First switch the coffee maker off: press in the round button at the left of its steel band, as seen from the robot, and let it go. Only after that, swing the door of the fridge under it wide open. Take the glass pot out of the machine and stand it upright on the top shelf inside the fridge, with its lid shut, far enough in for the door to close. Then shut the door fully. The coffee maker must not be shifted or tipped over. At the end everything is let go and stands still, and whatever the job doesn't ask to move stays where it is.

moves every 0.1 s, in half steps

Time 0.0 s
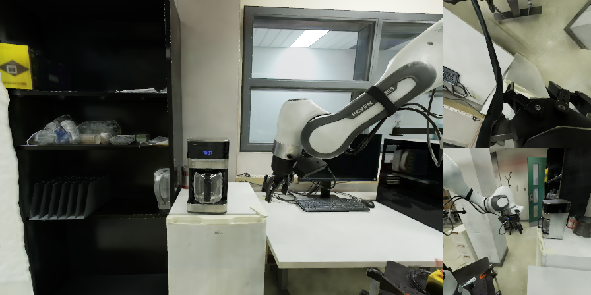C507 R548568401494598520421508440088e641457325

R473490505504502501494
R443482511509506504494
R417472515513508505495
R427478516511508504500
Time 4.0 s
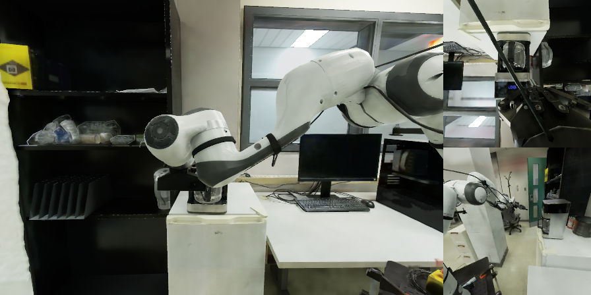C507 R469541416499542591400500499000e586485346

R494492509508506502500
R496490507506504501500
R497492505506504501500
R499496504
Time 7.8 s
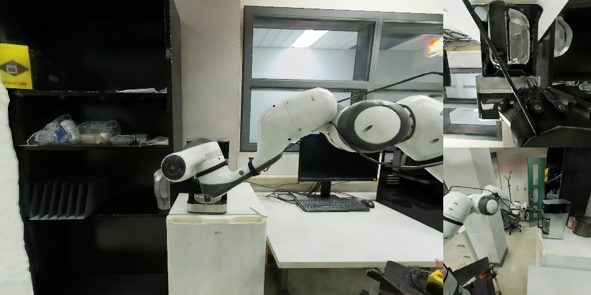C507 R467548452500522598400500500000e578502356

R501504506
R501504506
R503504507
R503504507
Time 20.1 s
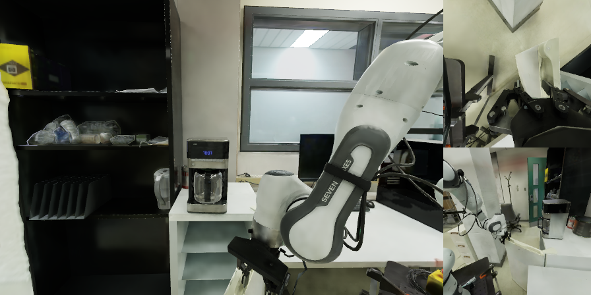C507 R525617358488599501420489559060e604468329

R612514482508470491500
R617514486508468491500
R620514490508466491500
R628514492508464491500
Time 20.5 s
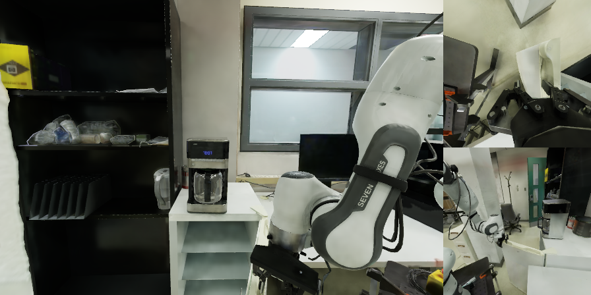C507 R537617355490599503412490547060e611464330

R613514495507470493500
R615514499507470493500
R614514503507470493500
R615514506507472493500
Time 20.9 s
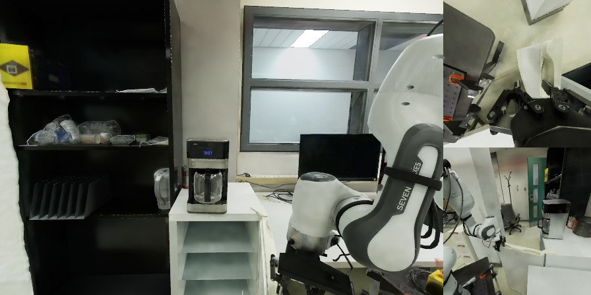C507 R549617354492600505406491533060e618462331

R617514508506474493500
R600498509503480495500
R582482509501486496500
R555438509500492498500
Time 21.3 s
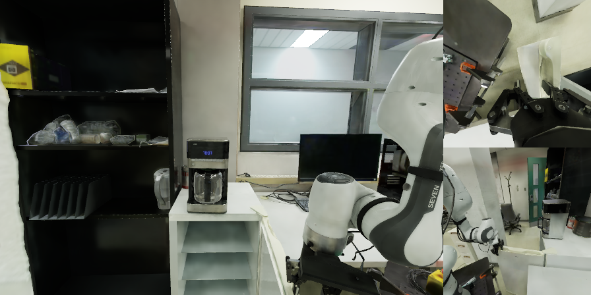C507 R559617355494600507404493527060e625460335

R500500500500500500500
R500500500
R496504497
R495504495
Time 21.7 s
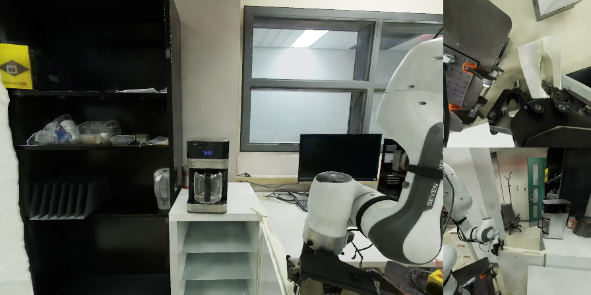C507 R560617355496600507405494529060e625460335

R493502494500494502500
R493502494502494502500
R493502494502492502500
R495502495502492502500
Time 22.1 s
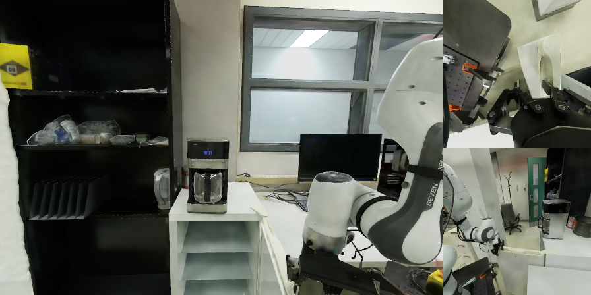C507 R559617355496600507405494530060e625460335

R501502494496486497500
R511502494493482494500
R520500494490482490500
R527500495491484484500
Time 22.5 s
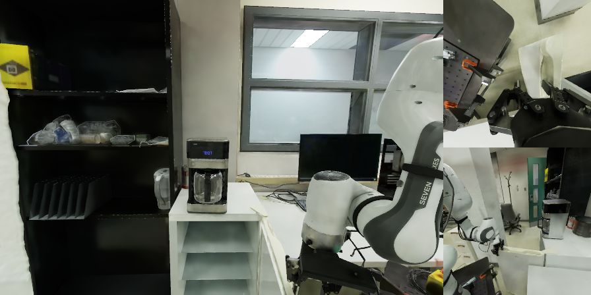C507 R559617355496600504403495523060e625460335

R530500494491488482500
R530500494491490484500
R526480493494492489500
R522462492496494491500
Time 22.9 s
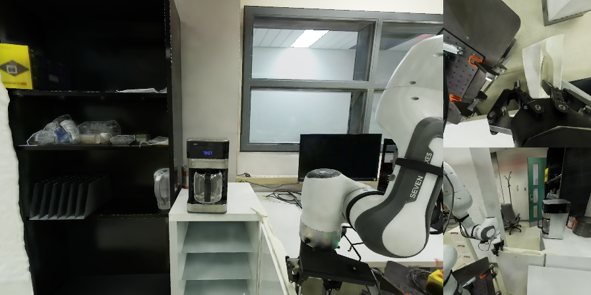C507 R562616355502600502402502519060e628459336

R515422495497496495500
R502384500
R495394503
R493418503497504505500
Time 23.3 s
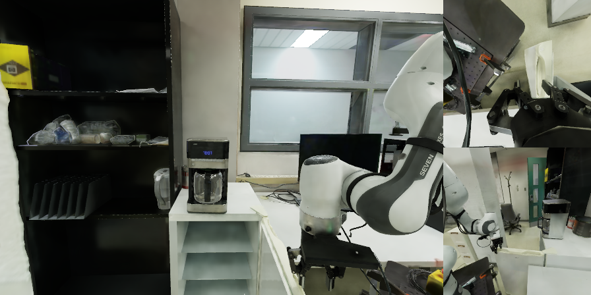C507 R562606355505600500402505517060e639458340

R500450502
R504474503
R505484505
R505488505
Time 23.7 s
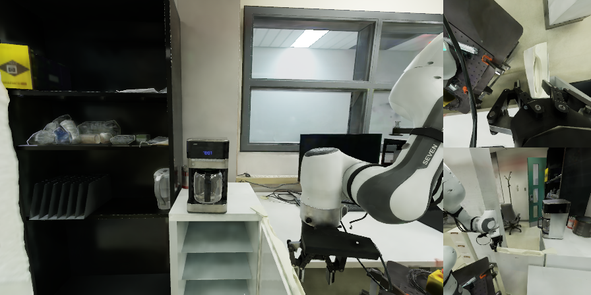C507 R562603355504600500402504518060e645458341

R503488505
R502488502
R502492500
R502496498
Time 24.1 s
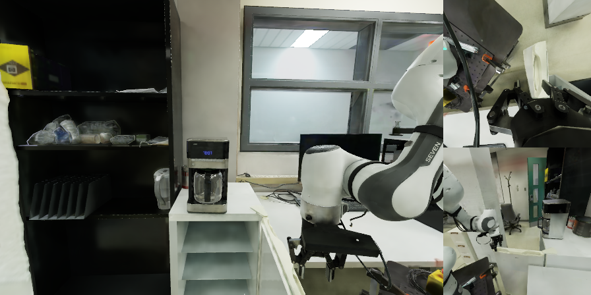C507 R562601355504600500402504519060e647458341

hold
R503504496
R502504498
hold
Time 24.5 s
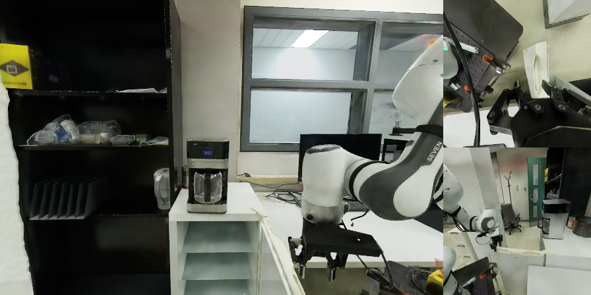C507 R563601355504600500402504519060e647458342

hold
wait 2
R474492517508498500500
R452484535514496501500
R430476553520494500500
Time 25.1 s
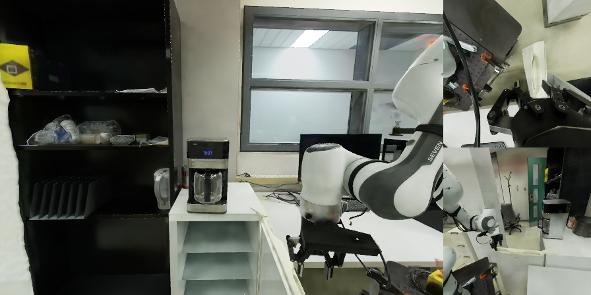C507 R560600356503600503402502517060e647458341

R441482549519496498500
R438484554522498494500
R433484560524496495500
R423480566526496493500
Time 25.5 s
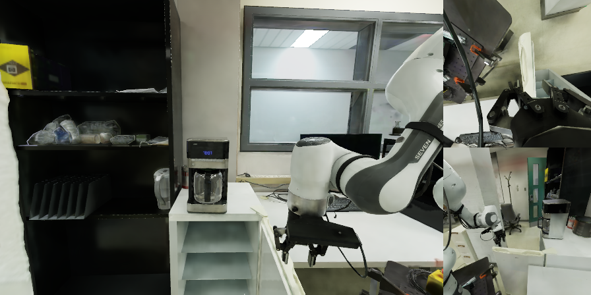C507 R552596363502599512401500516060e642458339

R438486554522498494500
R435486556522498494500
R431486557524496495500
R421480563526496493500
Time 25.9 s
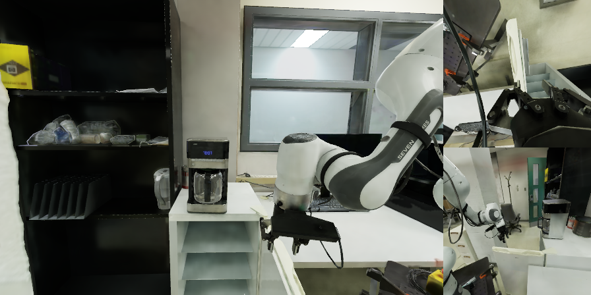C507 R543593370501598521401498514060e635458337

R438486551522496494500
R434486554522496494500
R429486557524496493500
R421480563528496494500
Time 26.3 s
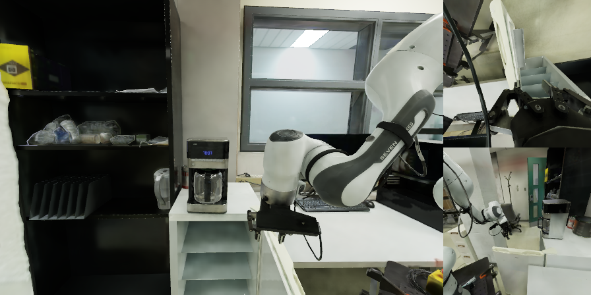C507 R535589377502595531401498512060e629459336

R435486550522496494500
R433486549524496495500
R431484555526496495500
R422478561530494494500
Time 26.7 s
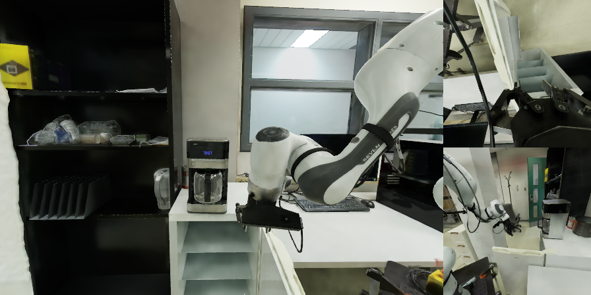C507 R527585384501591541401497510060e623460334

R437486548524496495500
R435484550524496495500
R431482555526494495500
R423476564530494494500
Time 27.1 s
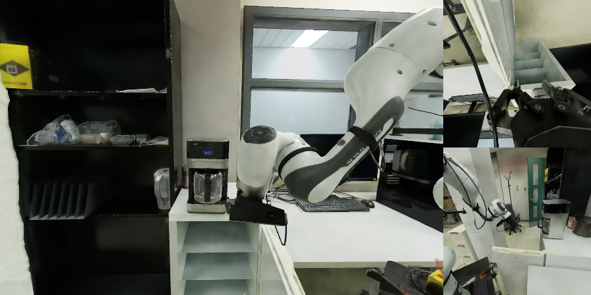C507 R519581392501586550400496507060e617462333

R438484551524496495500
R436484554526496495500
R433480560530494494500
R427474569534492495500
